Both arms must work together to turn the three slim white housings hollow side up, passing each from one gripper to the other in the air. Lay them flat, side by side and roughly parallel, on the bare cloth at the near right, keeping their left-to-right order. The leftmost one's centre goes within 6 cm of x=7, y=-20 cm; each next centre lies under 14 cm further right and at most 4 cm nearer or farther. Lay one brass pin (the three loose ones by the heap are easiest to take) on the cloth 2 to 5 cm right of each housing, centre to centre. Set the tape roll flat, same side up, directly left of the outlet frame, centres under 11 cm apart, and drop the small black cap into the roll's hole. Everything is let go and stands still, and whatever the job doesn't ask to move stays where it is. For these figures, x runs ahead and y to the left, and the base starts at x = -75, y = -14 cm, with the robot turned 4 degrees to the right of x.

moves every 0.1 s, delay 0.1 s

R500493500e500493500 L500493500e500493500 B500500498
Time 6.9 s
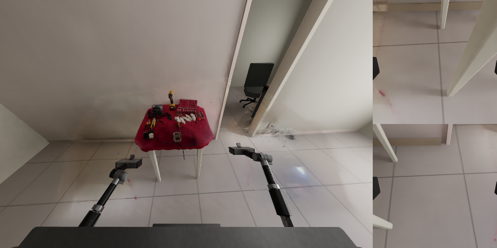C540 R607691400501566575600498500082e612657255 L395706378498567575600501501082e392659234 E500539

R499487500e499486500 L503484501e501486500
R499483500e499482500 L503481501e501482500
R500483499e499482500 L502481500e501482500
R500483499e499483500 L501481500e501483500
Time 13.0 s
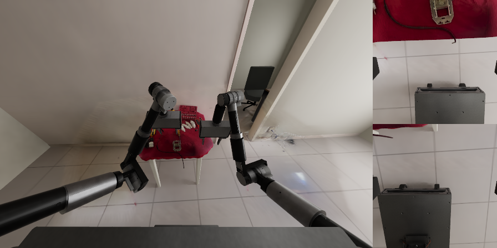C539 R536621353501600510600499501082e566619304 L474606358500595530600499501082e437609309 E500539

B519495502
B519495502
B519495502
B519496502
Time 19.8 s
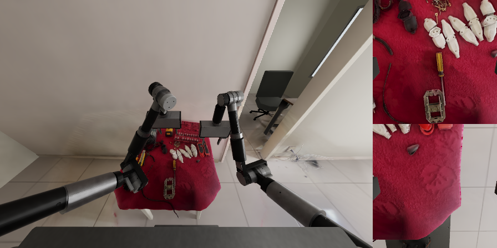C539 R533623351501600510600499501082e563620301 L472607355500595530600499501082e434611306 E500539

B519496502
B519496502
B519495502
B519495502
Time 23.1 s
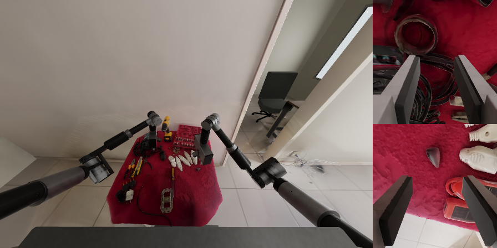C540 R521653341497600501464498593035e587627301 L437664375486599496519499402023e390609315 E500539

R497532497500480498500e502511490 Le505505497
R498526497499490499500
R500519498
R500510499
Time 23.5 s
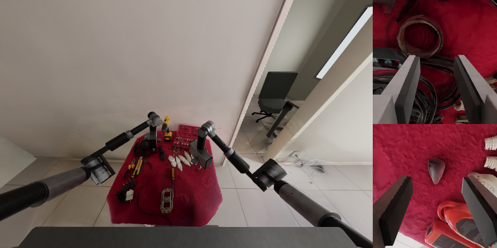C540 R519664339499600500442500581035e588629299 L437665375486599496519499402023e391610314 E500539

hold
hold
hold
R500505500500501500500 L501506499
R500511500500502500500 L501512498
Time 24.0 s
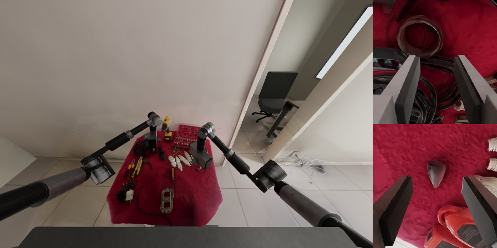C540 R519666339499600500442500582035e589630298 L437666375486599496519499402023e391611314 E500539

R501515499500502500500 L500516497
R501516499500502500500 L500518497
R501514499 L500516498
R501512499 L500513499
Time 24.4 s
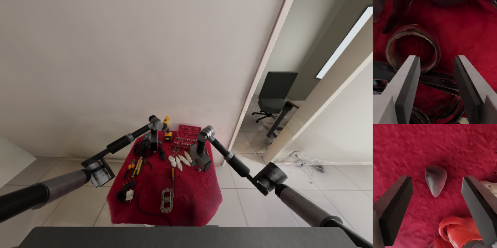C540 R519672339499600500444499583035e589633296 L438672374487599496519499402023e391613312 E500539

R500511499 L500511500
R500511499 L500510500e505508495
R501506500500500500465 L500505499500500501477e505506496
R500501500500500500465 L501502499500500500477
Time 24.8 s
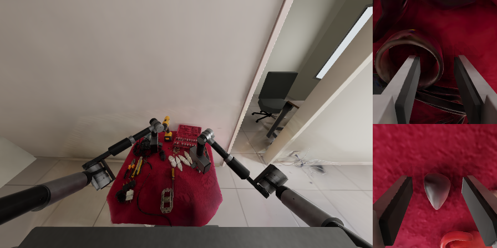C540 R519677339499600500445499583026e590634295 L437677374486599496519499402014e392616311 E500539

R500499500500500500483
R500499500500500500483
R500500500500500500483
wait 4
L500492499
L502484498
L504472495
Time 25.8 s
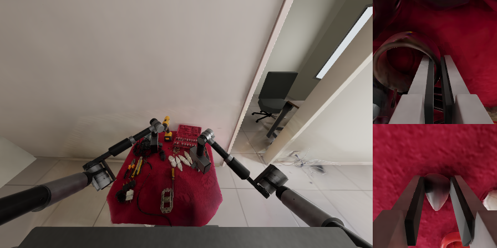C540 R519677339499600500445499583018e590634294 L438676373486599496519498402004e392616311 E500539

L506461491
L510471470500500502497
L513485449500500503497
L514495439500501503497
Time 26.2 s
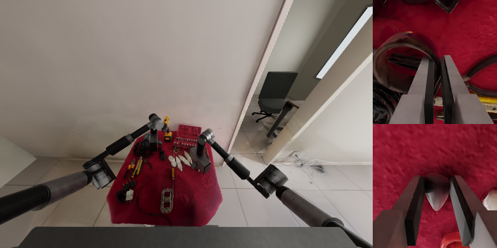C540 R519677339499600500445499583018e590634294 L441663364484599496520499402004e393617310 E500539

L514500437499501503497
L514502437499500503497e518534472
L514501437499500504497e524534468
L516502435498501503497
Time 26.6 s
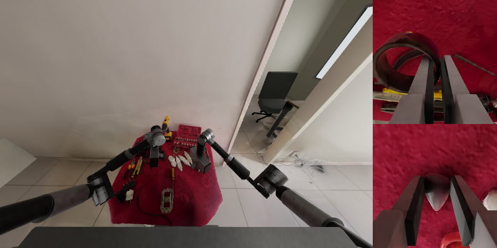C540 R519677339499600500445499583018e590634294 L445662341478598495520499402004e396628301 E500539

L516501436499501503497
L515501436499501503497
L515501437499501503497e530526461
L511510447e522524460
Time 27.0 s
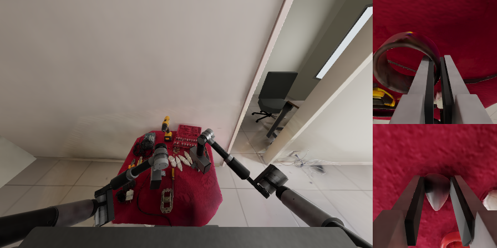C540 R519677339499600500445499583018e590634294 L452662310472596494519499402004e406640287 E500539

L509519454499500501497
L503523468
L500525480
L499520490
